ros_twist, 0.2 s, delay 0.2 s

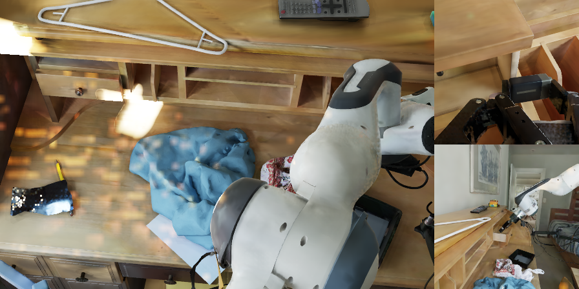R 694 -132 259, 63 29 -72, -12 95 28, 45. Camera -188 -26 1352, 54 14 -83, 26 -97 0

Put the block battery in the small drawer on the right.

twist: {linear: {x: 0.024, y: -0.049, z: -0.049}, angular: {x: -0.05, y: 0.05, z: 0.06}}
gripper: {position: 0.004}
